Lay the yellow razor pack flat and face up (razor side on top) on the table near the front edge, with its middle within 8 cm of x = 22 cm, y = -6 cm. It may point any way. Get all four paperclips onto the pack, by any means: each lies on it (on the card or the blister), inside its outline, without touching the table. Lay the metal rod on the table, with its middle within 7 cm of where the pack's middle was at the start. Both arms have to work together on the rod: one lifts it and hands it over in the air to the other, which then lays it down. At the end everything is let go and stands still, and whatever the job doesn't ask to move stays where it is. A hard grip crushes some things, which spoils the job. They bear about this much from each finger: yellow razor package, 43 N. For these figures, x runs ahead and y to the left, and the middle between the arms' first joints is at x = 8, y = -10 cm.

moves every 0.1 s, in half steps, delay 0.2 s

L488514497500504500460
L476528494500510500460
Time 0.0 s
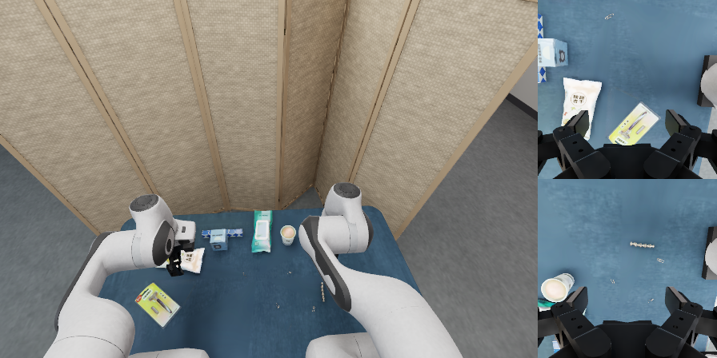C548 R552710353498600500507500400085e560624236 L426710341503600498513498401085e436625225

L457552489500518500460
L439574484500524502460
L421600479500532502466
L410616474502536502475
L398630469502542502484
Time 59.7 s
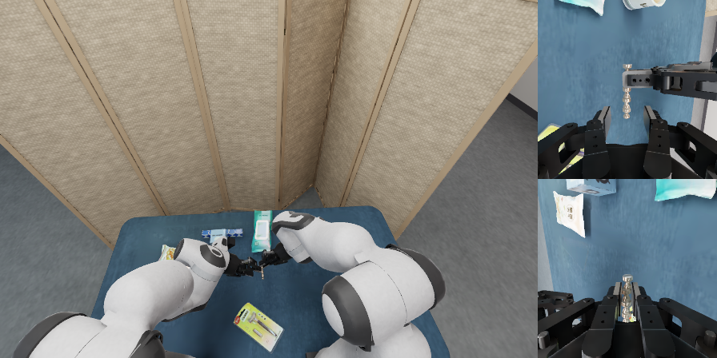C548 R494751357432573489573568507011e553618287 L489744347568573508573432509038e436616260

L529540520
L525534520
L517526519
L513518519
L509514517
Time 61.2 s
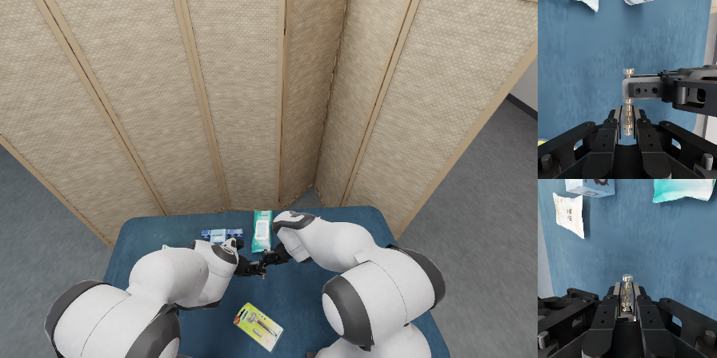C548 R495751357432573490573568507011e553618287 L495751349568573507573432507011e439617271

R494498496
R494498496498498502523
R494498496498498502523
R494498496498498502522
R502500502500500498513
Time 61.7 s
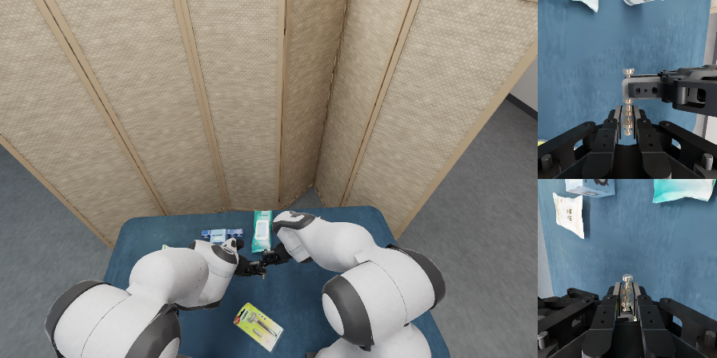C548 R494751357432573489572569508017e553618287 L495751349568573507573432507011e439617272

R517492509 L488488499
R529482510 L476478498
R549472515504502470500 L450474493500502502490
R565466519508504446500 L429472487500502506490
R559490522513504425500 L400478473497504510490
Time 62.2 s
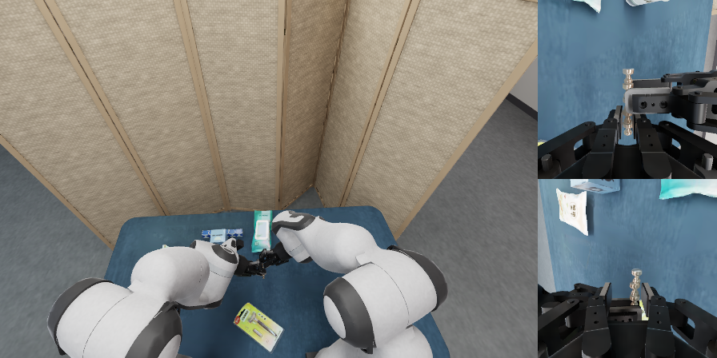C548 R494749356433573488573568508034e553617285 L494752350567574507573433508011e439617272

R543516519520504415500 L384484460495506514490
R523544512520504415500 L365494449493508518490
R513564509518504417500 L352500442492508522490
R509564511512504437500 L340506437492508524490
R507560517509504457500 L334510434494508526490
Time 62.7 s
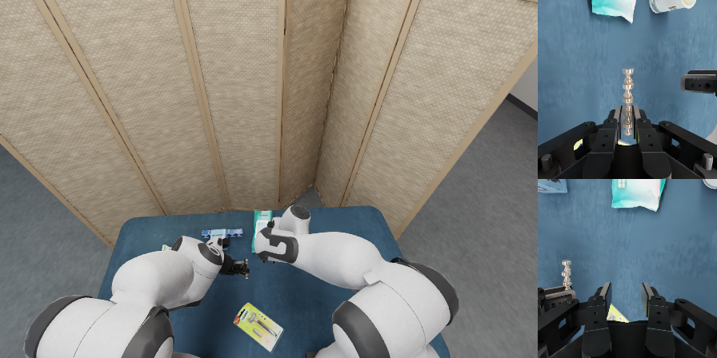C548 R502747359470595493594531512034e555616278 L478752350560580506580440505011e437616267

R506544522506504476500 L332512432494508528490
R506530526503504490500 L334514432494508528490
R504518524 L334516434494508528490
R502512522 L334520436496508530490
R501512518 L332522438498510530490
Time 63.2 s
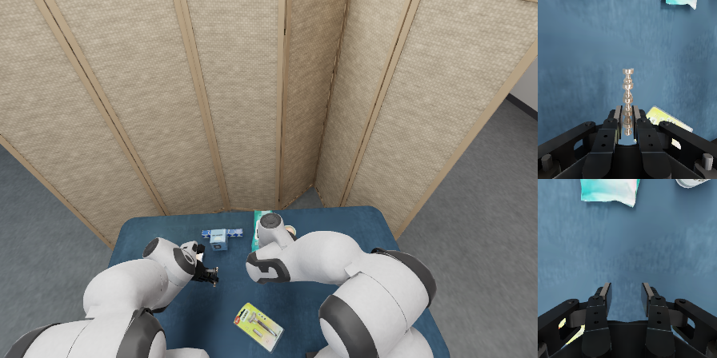C548 R502755358499600498599501512034e549617283 L446756343544590502590456500011e434616261

R499512516 L330524440500510532490
R499512512 L330528440500512532490
R499510508 L330532442500512532490
R500506506 L338540443498512530490
L345546445498512528490
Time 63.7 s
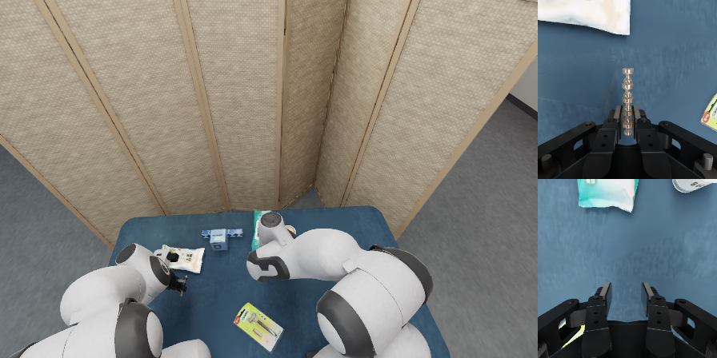C548 R503756360499600499599501511034e549618285 L410760335523597501597477494011e432616262

L373562453498510526490
L394574461498510522490
L430584471497508518490
L457588479495508514490
L477578484495506508490
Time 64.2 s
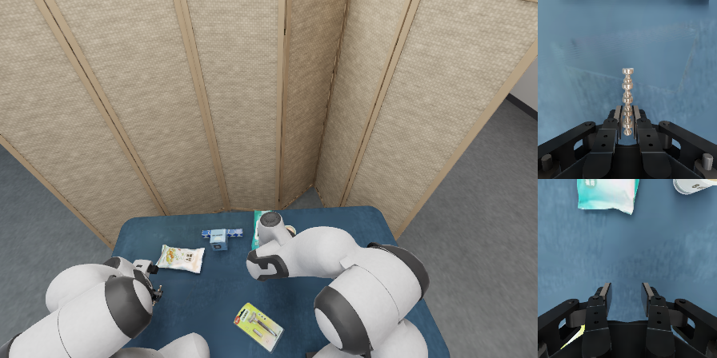C548 R502757361499600499599501511034e548618286 L385769328504600502599496489011e425617271

L489566489496504504490
L493546491
L496532494
L498520494
L501512492
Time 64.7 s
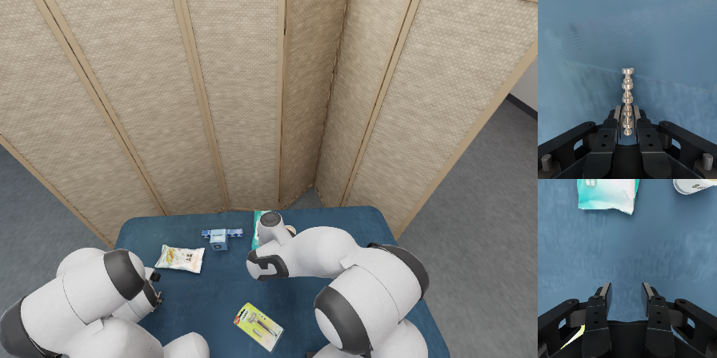C548 R502757361499600499599501511034e548618286 L381781326499600501599501486011e415622286

L501506488
L503504486
L501502488
L503500488
R502500496 L503500488
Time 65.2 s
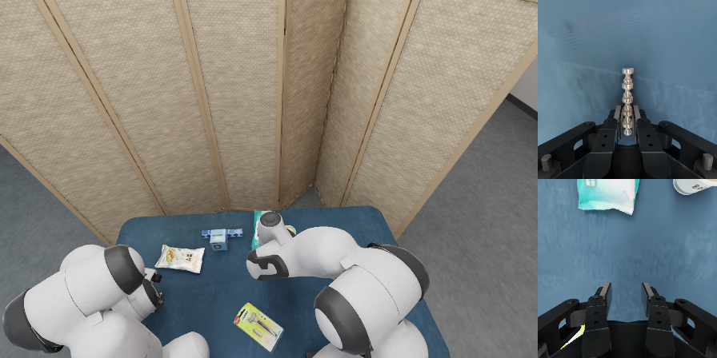C548 R502757361499600499599501511034e548618286 L381784326499600501599501486011e413623289

R502502496 L503498488
R502502496 L503498488
R502502496 L501498488
L503498488
L503498490
L504498494
L504496498
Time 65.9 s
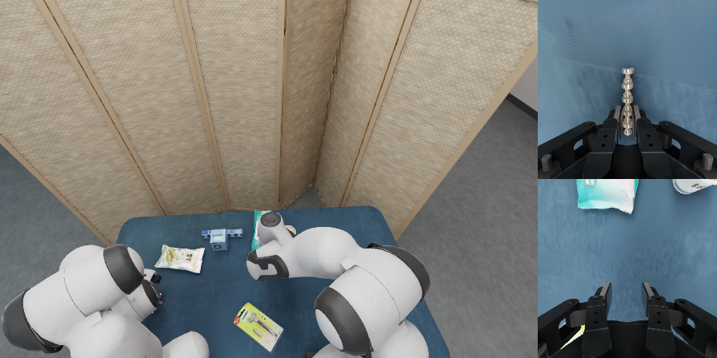C548 R503757361499600499599501511034e548618286 L381784326500600500599500486011e413623289

L502496500
L500496500
L500496500
L500496500
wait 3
L500500500500500500519
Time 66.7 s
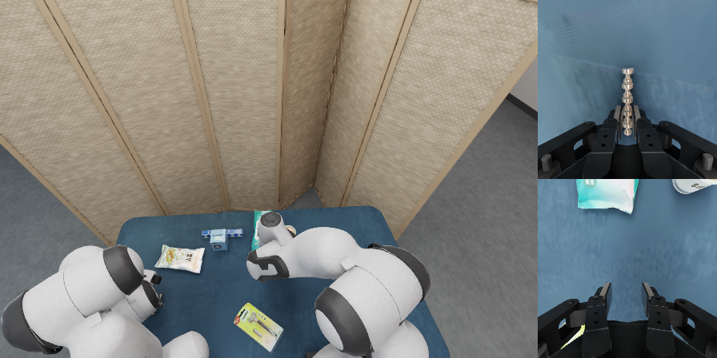C548 R503757361499600499599501511034e548618286 L381784325500600500599500486011e413623289

L500500500500500500519
L500500500500500500518
L500500500500500500510
hold
hold
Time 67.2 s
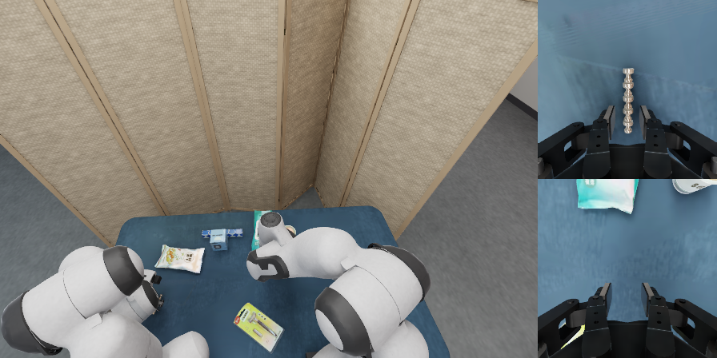C548 R503757361499600499599501511034e548618286 L381783325499600501599501486029e414623288

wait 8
L500486500
L500470500
L500446500
L504424498
L508406499
L510396499
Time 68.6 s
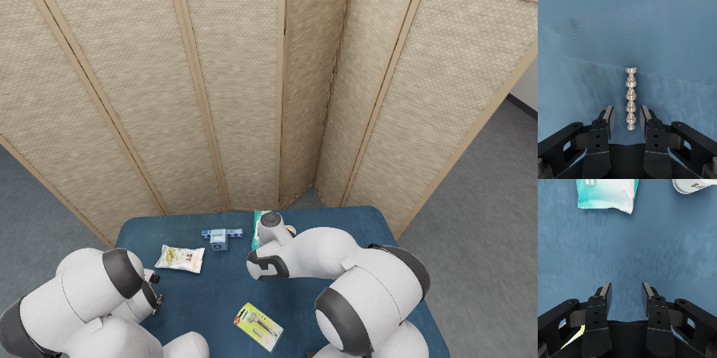C548 R503757361499600499599501511034e548618286 L380780325499600501599501485030e416621284

L512402497
L513412493
L513432491
L511450489
L507472486
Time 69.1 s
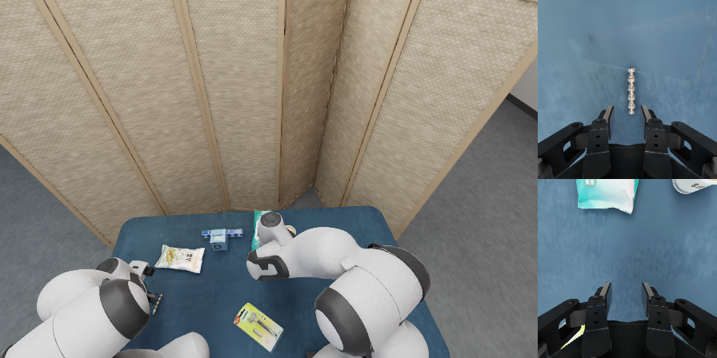C548 R503757361499600499599501511034e548618286 L380766327499600502599501485030e426617268

L505486486494496500500
L503494486494496500500
L503498488494496500500
L501498490494498500500
L501498490494498500500
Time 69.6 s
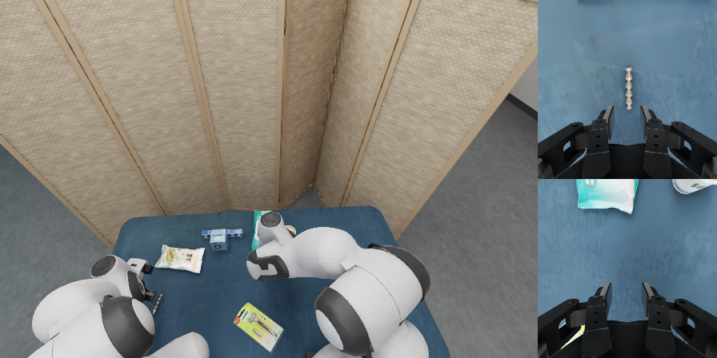C548 R503757361499600499599501511034e548618286 L381760326499600503599501485030e431616260

L501498492
L498496496
hold
hold
L500500504
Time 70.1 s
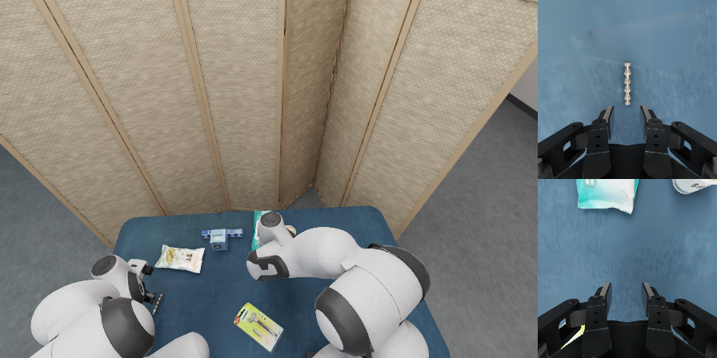C548 R503757361499600499599501511034e548618286 L381760325499600500599501486030e431616259

L500500504
L500500504
L500502504
L502502504
L502502504
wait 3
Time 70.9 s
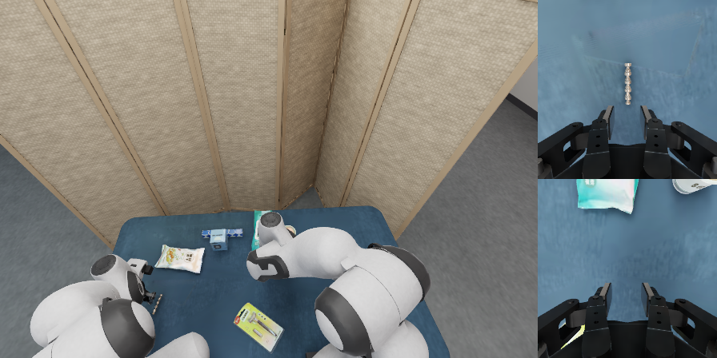C548 R503757361499600499599501511034e548618286 L381760325499600500599501485030e431616259

hold
hold
hold
hold
hold
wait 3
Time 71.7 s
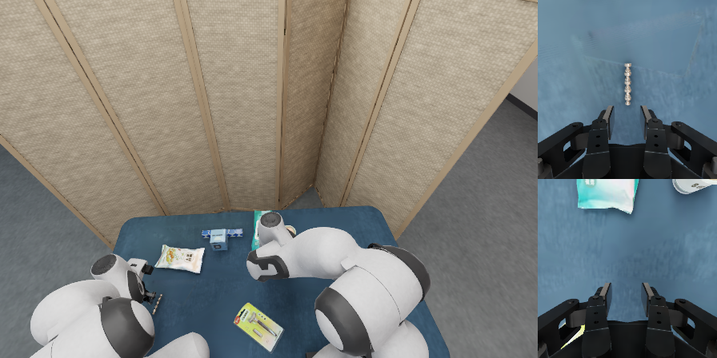C548 R503757361499600499599501511034e548618286 L381760325499600500599501485030e431616259

hold
hold
hold
hold
hold
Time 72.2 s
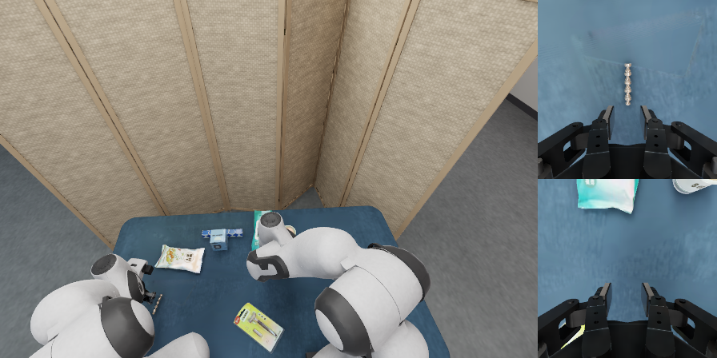C548 R503757361499600499599501511034e548618286 L381760325499600500599501485030e431616260

done
